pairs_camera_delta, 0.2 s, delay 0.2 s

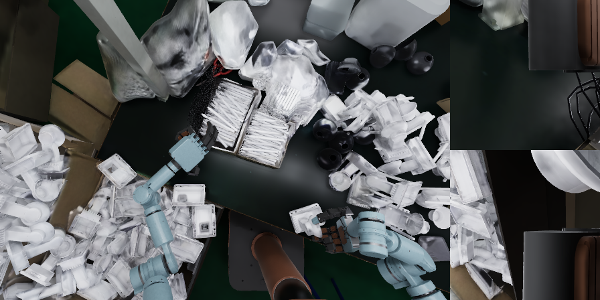R 339 296 918, -97 2 23, -14 -81 -56, 77, tips -71 -62 115, -97 -158 118, -68 -159 116, -14 -81 62, 5 -92 53. L -130 -30 976, -42 -34 84, 52 -85 -9, 131, tips -80 53 119, -114 204 94, -84 207 96, -12 82 61, 8 92 53. Camera 1082, 0 -7 -100

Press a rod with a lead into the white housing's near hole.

R: grip=-2 thumb thumb_x=+0 thumb_y=+0 thumb_z=+0 middle middle_x=+0 middle_y=-1 middle_z=+0 ring ring_x=+0 ring_y=+0 ring_z=+0 little little_x=+0 little_y=+0 little_z=+0 | L: position x=-1 y=+2 z=+2 rotation rx=-1.2 ry=-0.1 rz=+0.3 grip=-1 thumb thumb_x=+0 thumb_y=+0 thumb_z=+0 index index_x=-1 index_y=+1 index_z=-1 middle middle_x=+0 middle_y=+0 middle_z=+0 ring ring_x=+0 ring_y=+0 ring_z=+0 little little_x=+0 little_y=+0 little_z=+0
